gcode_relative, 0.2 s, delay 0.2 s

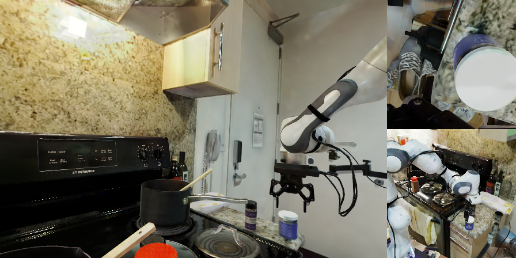R 349 -313 101, -1 1 -100, 100 8 -1, 87. Camera 343 525 360, 46 -89 3, -89 -46 5

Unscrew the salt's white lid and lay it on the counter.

G91 G1 X0.2 Y-0.2 Z-5.8 A0.0 B0.0 C0.0 S87.0
